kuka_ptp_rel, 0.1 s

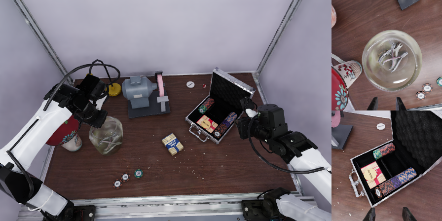R joints 20 58 50 -33 4 3, 297 -299 212, 73 20 -66, 27 -96 0, 35. L joints -28 95 100 -83 -10 -6, 305 269 233, 25 6 -97, -34 -93 -14, 23. Camera -90 -2 882, 56 0 -83, -3 -100 -2

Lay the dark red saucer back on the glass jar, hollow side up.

R: GRIP(36.2)
L: PTP_REL {A1 1.01, A2 -2.62, A3 -0.88, A4 1.54, A5 -0.73, A6 -5.80}
L: GRIP(24.0)
